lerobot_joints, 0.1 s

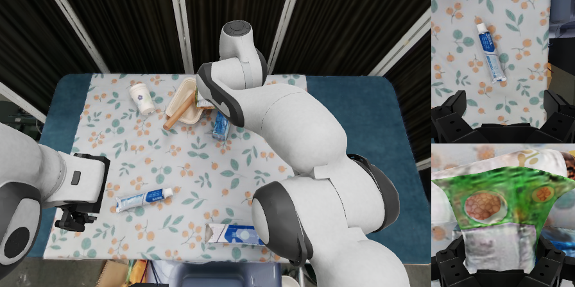R joints 10 56 6 -68 -6 123 66, 736 -64 57, -1 0 -100, -100 8 1, 74. L joints -1 -41 -1 -154 0 114 45, 331 242 306, 0 0 -100, -100 2 0, 85. Camera 250 -29 847, 36 2 -93, 3 -100 -1
{"right_j1.pos": 10.4, "right_j2.pos": 55.6, "right_j3.pos": 6.1, "right_j4.pos": -68.0, "right_j5.pos": -6.1, "right_j6.pos": 123.0, "right_j7.pos": 66.3, "right_grip.pos": 87, "left_j1.pos": -0.5, "left_j2.pos": -40.7, "left_j3.pos": -0.7, "left_j4.pos": -154.1, "left_j5.pos": -0.5, "left_j6.pos": 113.7, "left_j7.pos": 45.3, "left_grip.pos": 100}

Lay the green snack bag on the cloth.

{"right_j1.pos": 10.3, "right_j2.pos": 55.3, "right_j3.pos": 6.3, "right_j4.pos": -68.2, "right_j5.pos": -6.0, "right_j6.pos": 122.8, "right_j7.pos": 66.2, "right_grip.pos": 87, "left_j1.pos": -0.5, "left_j2.pos": -40.7, "left_j3.pos": -0.7, "left_j4.pos": -154.1, "left_j5.pos": -0.5, "left_j6.pos": 113.7, "left_j7.pos": 45.3, "left_grip.pos": 100}
